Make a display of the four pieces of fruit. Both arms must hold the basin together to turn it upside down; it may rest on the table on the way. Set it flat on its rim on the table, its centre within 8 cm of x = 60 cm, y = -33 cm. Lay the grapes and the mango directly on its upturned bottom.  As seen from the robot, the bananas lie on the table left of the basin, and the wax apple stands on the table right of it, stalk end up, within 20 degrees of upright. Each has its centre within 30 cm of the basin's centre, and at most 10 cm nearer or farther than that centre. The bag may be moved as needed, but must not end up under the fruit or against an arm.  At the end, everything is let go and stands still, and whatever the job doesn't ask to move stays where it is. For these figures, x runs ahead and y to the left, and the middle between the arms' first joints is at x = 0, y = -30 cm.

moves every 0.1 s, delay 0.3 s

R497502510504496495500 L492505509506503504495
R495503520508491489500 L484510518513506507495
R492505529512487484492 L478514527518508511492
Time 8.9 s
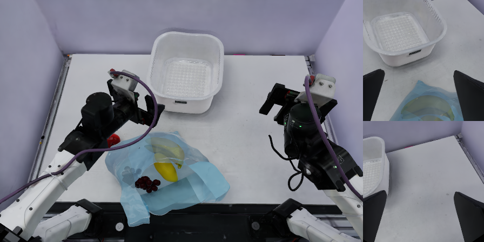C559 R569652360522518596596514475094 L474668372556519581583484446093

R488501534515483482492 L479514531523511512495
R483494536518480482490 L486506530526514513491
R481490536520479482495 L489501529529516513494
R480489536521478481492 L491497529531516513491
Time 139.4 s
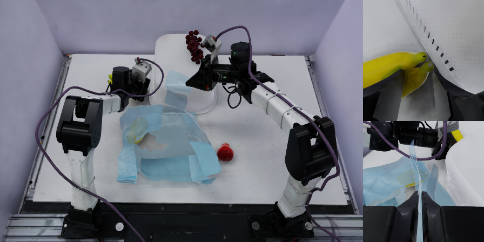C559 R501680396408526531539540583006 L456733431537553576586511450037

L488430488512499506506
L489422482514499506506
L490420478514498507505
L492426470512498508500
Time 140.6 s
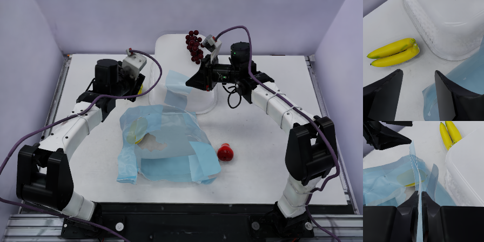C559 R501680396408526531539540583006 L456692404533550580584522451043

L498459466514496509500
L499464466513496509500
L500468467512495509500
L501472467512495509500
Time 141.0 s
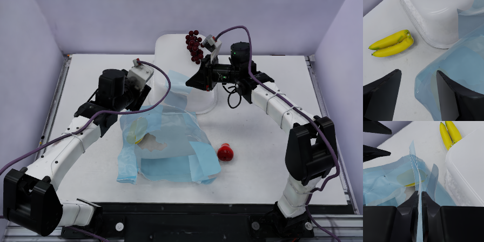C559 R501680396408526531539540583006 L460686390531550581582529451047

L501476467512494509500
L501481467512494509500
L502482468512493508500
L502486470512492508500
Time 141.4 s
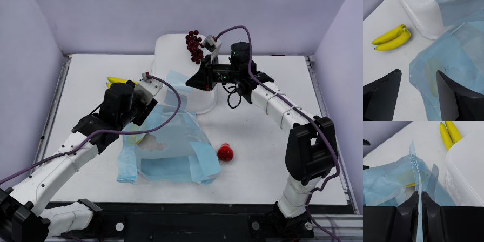C559 R501680396408526531539540583006 L464682377529550582577538449047

L503488470512491507500
L503491471512491506500
L502492472512490505500
L500494477512490504505
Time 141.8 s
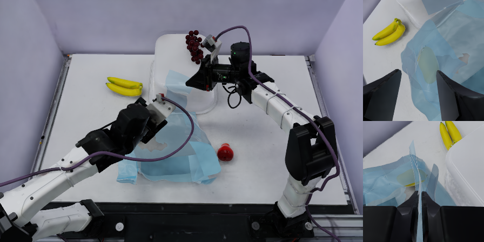C559 R501680396408526531539540583006 L470684364526550582571548448047

L499497480512490504505
L497505487512490505505
L497512491511491506500
L495518499511492506500
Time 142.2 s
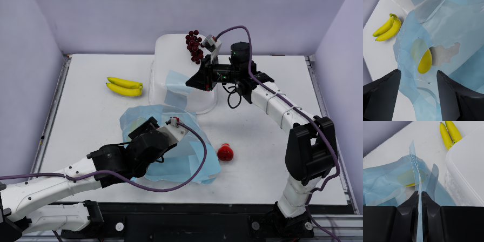C559 R501680396408526531539540583006 L475687352522550584565557449050

L495520503512493505500
L496523508513495503500
L500522510513496502500
L502520513513497501505
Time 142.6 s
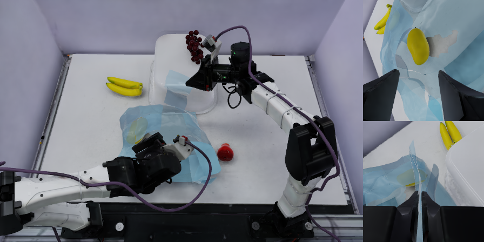C559 R501680396408526531539540583006 L475697346514549586558566452052

L504517516514498501505
L501514522514498501510
L498510527514498501507
L494504535514497500514
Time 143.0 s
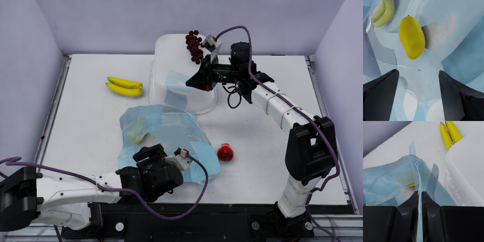C559 R501680396408526531539540583006 L471712346508549587550574454055

L491500541514497500510
L490497544514498500516
L492496544513500500510
L501488535512501498507
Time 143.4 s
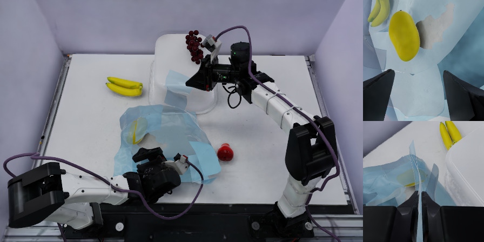C559 R501680396408526531539540583006 L467723351503546589543580457068

L503484533512501495500
L504481531512501493500
L498483531511499493500
L499484524510500495500
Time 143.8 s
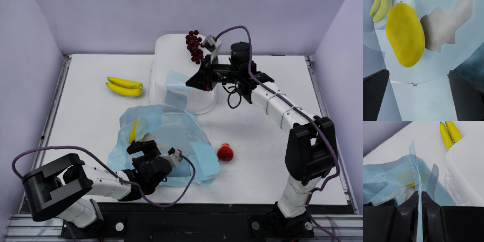C559 R501680396408526531539540583006 L461730359498544590537584460081

L501482522510500495505
L501482521510500495505
L499483521509499495500
L498484519509499496500
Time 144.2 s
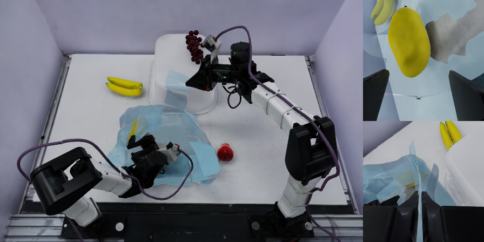C559 R501680396408526531539540583006 L459731365498542591539584462081

L499484517508500496500
L498484517508500496500
L497485517508499496500
L498485515508499497500
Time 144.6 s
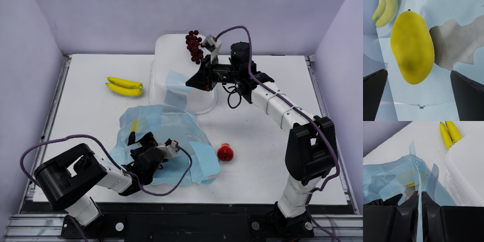C559 R501680396408526531539540583006 L458731368498540592540584464085

L500485512508499497500
L500485510507500498500
L500485509507499498500
L500485508506499498500
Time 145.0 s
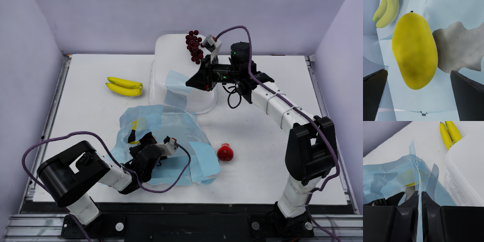C559 R501680396408526531539540583006 L457731371498539592541584465085

L500485508506499498500
L500485508506499498500
L501486507506499497500
L502487505505499497500
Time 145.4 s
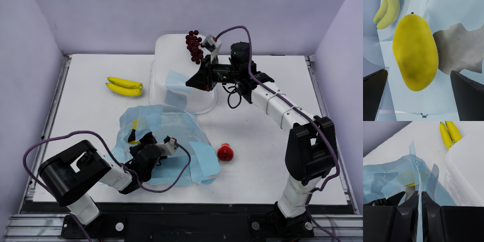C559 R501680396409526531539540583006 L457731371498539592541584465085

L502490503504499497500
L501493502503499498500
L501494502502499498500
L500495501
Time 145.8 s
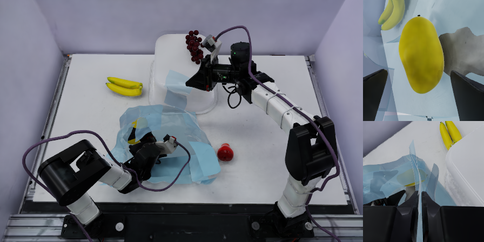C559 R501680396409526531539540583006 L457729373499536593541585468085

L499496500
L499498500
hold
L499502500
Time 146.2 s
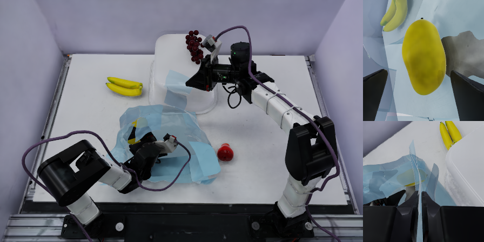C559 R501680396409526531539540583006 L458728373499534594543585469085

L499502500
L500502500
L500502500
L500502500
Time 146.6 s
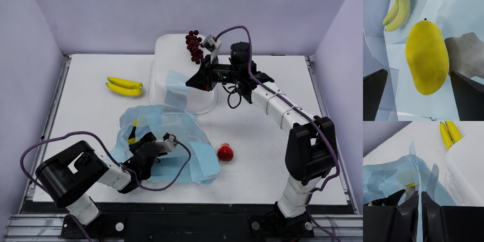C559 R501680396409526531539540583006 L457727373499534594543585470085

hold
hold
hold
L500503504500498493500
L499505507499495486500
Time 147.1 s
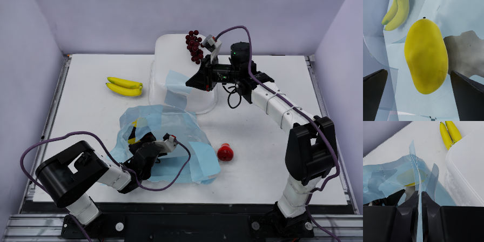C559 R501680396409526531539540583006 L457727373498534594543585470085

L498508510498493480500
L500510511498493476500
L503514512497494475496
L503517513495494475500
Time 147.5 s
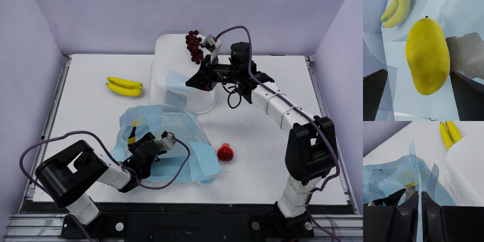C559 R501680396409526531539540583006 L456727374496534594549582472085

L504517515495495478500
L505515514495497482500
L506515511496499486500
L507514507496501490500
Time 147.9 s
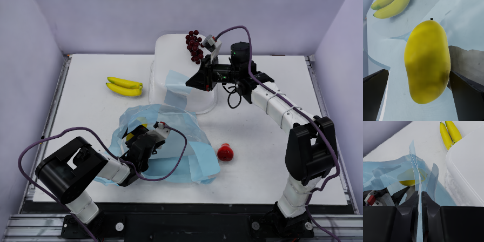C559 R501680396408526531539540583006 L454729379494536593569569478082

L507512506497502493500
L507513506497503495500
L507513506497503497500
L507513507497504498500
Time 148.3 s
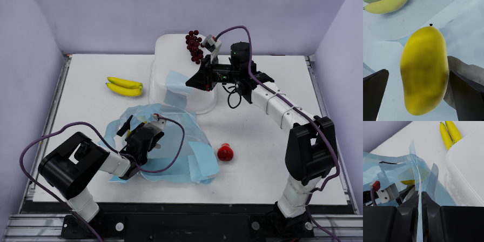C559 R501680396408526531539540583006 L453731383493538592578559481082

L507513504497504498500
L507512501497505498500
L507511499497505498500
L507510498497505499460
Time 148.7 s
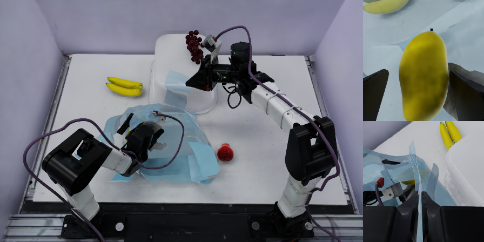C559 R501680396408526531539540583006 L453732385492538592580558483082

L505510498497504499460
L505511496497504499460
L504508497498503500460
L503508497498503500460
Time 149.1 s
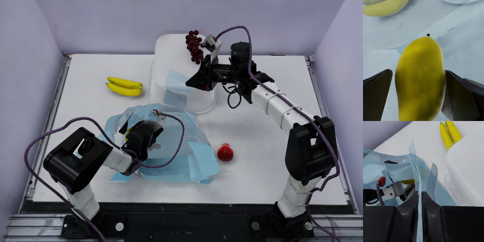C559 R501680396408526531539540583006 L454732386494538592580557482067

L502508496497502500460
L501508496497502501490
L501507495497502501490
L501507495497502501490
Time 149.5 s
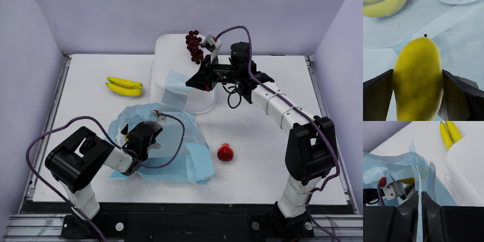C559 R501680396409526531539540583006 L455733387495538592581556481061

L501507495497502501490
L500507495497502501490
L500507495497502501490
L500507495497502501490
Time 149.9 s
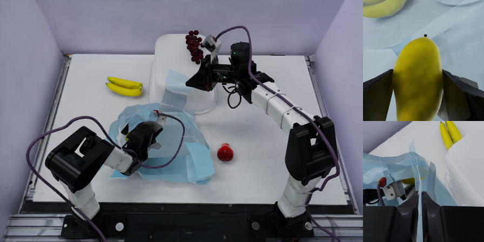C559 R501680396409526531539540583006 L455733387495538592581556481061

L499507495497501501490
L499507495497501501490
L499507495497501501490
L499507495497501501490
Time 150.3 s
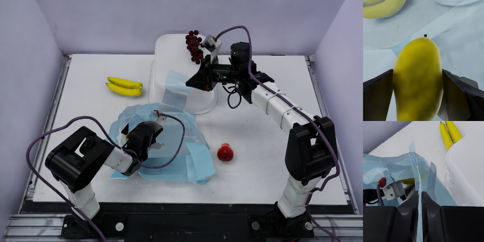C559 R501680396409526531539540583006 L455733387496538592581556481061

L502500488498503507490
L506492481499506513490
L508486474499508518490
L509479470501508521490
L507474468503506519490
L505469468505502517490
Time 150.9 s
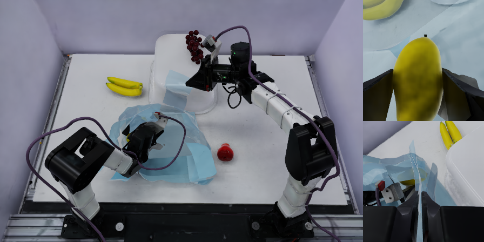C559 R501680396409526531539540583006 L457733384499539592578558476061

L505466467507500515490
L505464467509499513490
L502466466508497511490
L500467465507495508490
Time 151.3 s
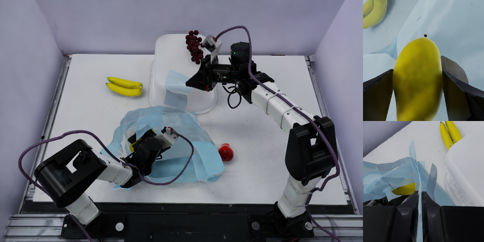C559 R501680396409526531539540583006 L464731373507543590564568463061

L499465466506493502490
L501462467506491496490
L503458470505490492490
L504455472505489490490
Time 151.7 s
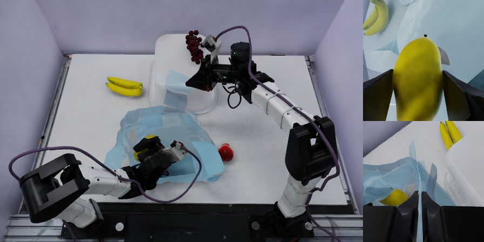C559 R501680396409526531539540583006 L469726360510542590554574459061

L501451475504488488490
L498447477504488488490
L493433485503487484490
L490421491502486481490
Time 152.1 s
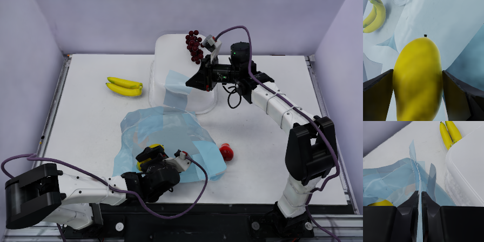C559 R501680396409526531539540583006 L475719349514544589558569457061

L487410497502485479490
L486431499503488485490
L484434500501489487490
L481440504500490488490
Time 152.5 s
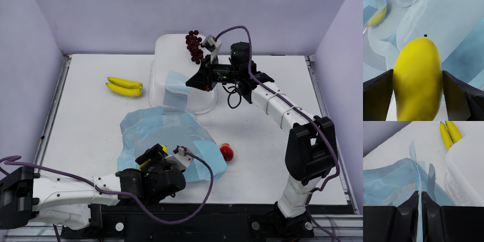C559 R501680396409526531539540583006 L478704343515546587571557458061

L482429509499491485490
L481433519499492483490
L477444524499494486490
L475454529499496489490
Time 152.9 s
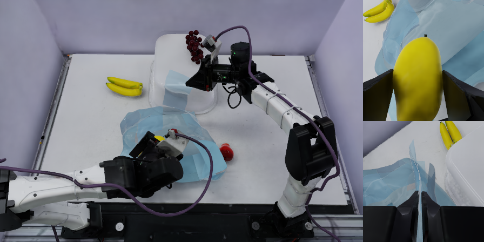C559 R501680396409526531539540583006 L477687342515548587581544462061

L478456531500499490490
L486463522502501493490
L493469512505502495490
L499475504506503497490
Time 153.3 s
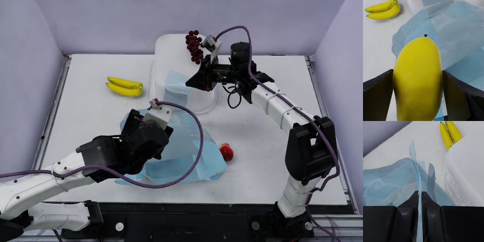C559 R501680396409526531539540583006 L472675350514551585590529467061

L499476503507502498490
L497475504508500498490
L496474504509499498490
L495476504508498497490
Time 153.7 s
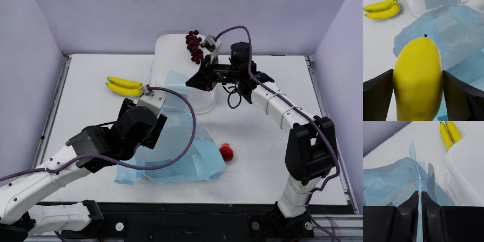C559 R501680396409526531539540583006 L470673353517555582590525465061

L495481504507498497490
L496487503505497498490
L498493503503498499490
L499498502
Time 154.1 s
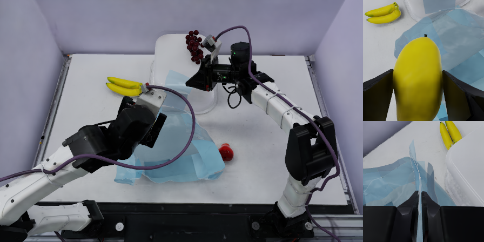C559 R501680396409526531539540583006 L470669354519552583590525464061

hold
L501503500
L501503500
L501503500
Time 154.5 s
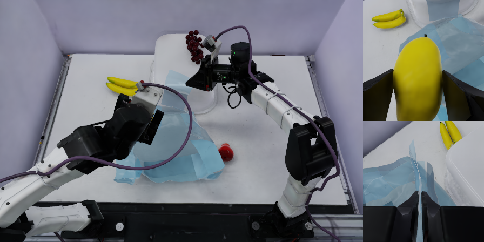C559 R501680396409526531539540583006 L469666355518548586591525467061

L501503500
L501503500
L501503500
L501503500
L501503500
L501502500
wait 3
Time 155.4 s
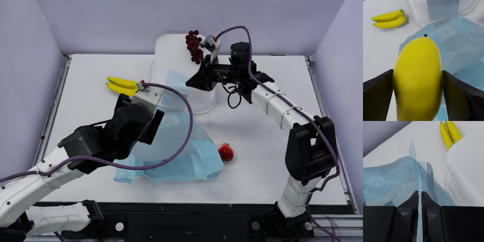C559 R501680396409526531539540583006 L469666355518548586591525467061

hold
R499499495506499498495
R499499489513499496495
R498500484518499494495
R498496479522498492495
R497496479524498491495
R498498482524499491495
R500500484525500491495
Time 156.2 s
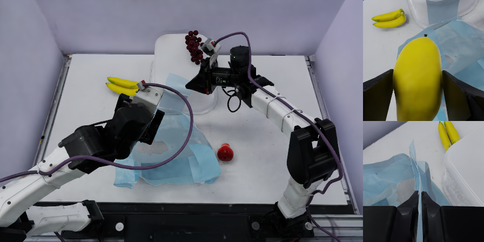C559 R500681394409526532539531587006 L469666355518548586591525467061

R500499485526500491495
R500498485527500492495
R499498485527500492495
R501496491521501494531
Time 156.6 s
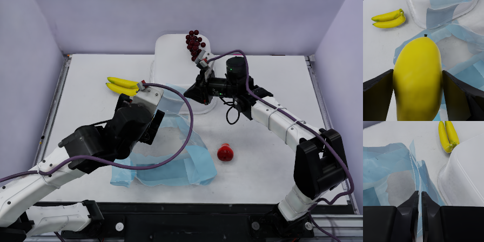C559 R499683386410528534538511592006 L469666355518548586591525467061

R503492498515501497531
R513485500510502499531
R522482496507502500507
R530479491505502500508 L496500513501501501490
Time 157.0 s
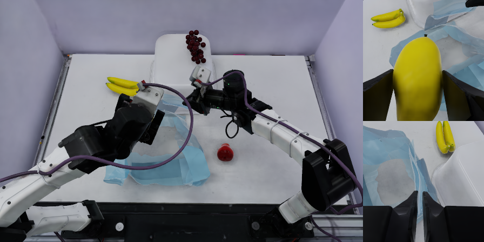C559 R498685381411528537535491593021 L469666355518548586591525467061

R534477489504502500505 L493499527502503502490
R533482486502500500508 L490499539503504503490
R531489482499499499505 L492500544503507505490
R525503484491502495507 L497500544504510505490
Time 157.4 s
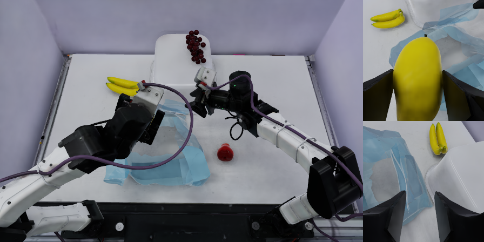C559 R503681380412526540537484591043 L469666356518548586591525467061

R520513486485506492500 L499498545504511505490
R516520488480510490506 L500496545505511504490
R516519491478513489500 L500494545506511504490
R515515493478515489505 L502491545507512503490
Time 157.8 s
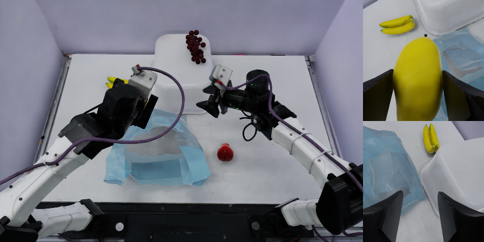C559 R511676377413526543540484590051 L463667369517549586590528467061

R515515493477516488500 L503486546508511502490
R516518493476517488505 L506483546509511502490
R517521492474518487500 L509483547510511502490
R518522491474518487506 L512486545510512503490
